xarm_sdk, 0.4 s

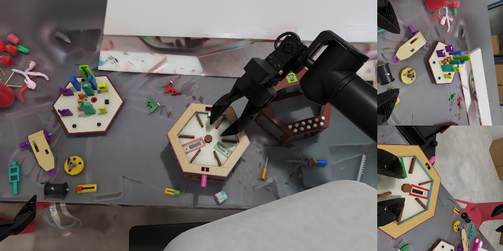R 393 -31 149, -45 62 -64, 81 58 0, 35. L 270 454 146, 75 -30 -59, -39 -92 -4, 92. Camera 151 56 914, 31 -2 -95, -5 -100 0
right.set_servo_cartesian([393.3, -30.9, 149.2, -179.7, -50.2, 125.4])
right.set_gripper_position(322)
left.set_servo_cartesian([269.6, 454.0, 146.3, -175.8, -54.0, -26.6])
left.set_gripper_position(850)

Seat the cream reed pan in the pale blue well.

right.set_servo_cartesian([388.3, -23.9, 136.0, -179.6, -50.3, 125.2])
right.set_gripper_position(330)
